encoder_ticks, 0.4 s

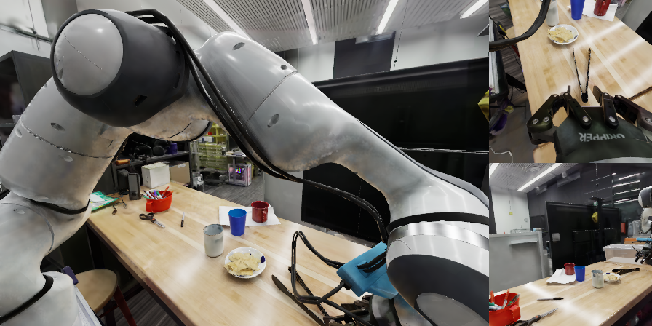R joints -49 35 -21 -96 44 95 30, 345 -449 82, 33 60 -73, 88 -48 0, 56. Camera -20 -447 481, 82 52 -22, 54 -84 0
1488,2451,1813,951,2546,3124,2394,56

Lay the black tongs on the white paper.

1485,2478,1817,986,2568,3102,2406,56
